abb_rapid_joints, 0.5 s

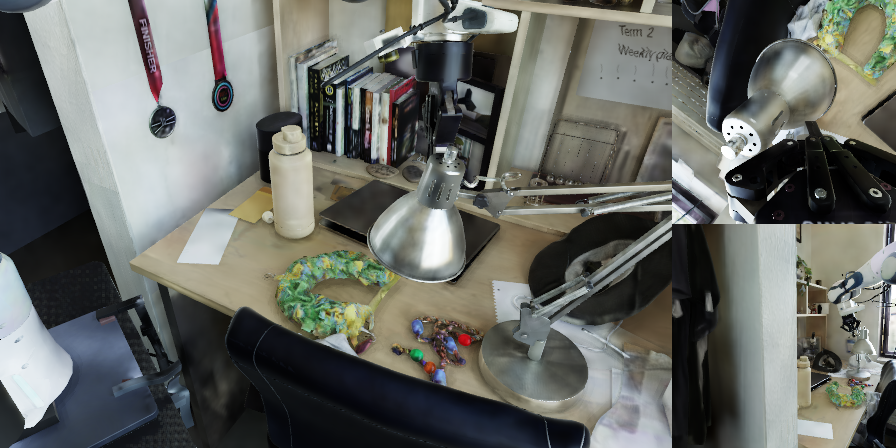R joints -10 21 -7 -83 -15 99 18, 601 -252 345, -17 -26 -95, 52 80 -30, 0. Camera 124 -683 683, 46 67 -58, 82 -57 0
MoveAbsJ [-10.4,20.8,-7.2,-83.4,-14.7,99.4,17.5], vmax, fine, tool0;
g_MoveTo 0.0;

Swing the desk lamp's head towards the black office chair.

MoveAbsJ [-15.3,12.3,-8.8,-96.7,-17.1,108.8,2.6], vmax, fine, tool0;
g_MoveTo 0.2;
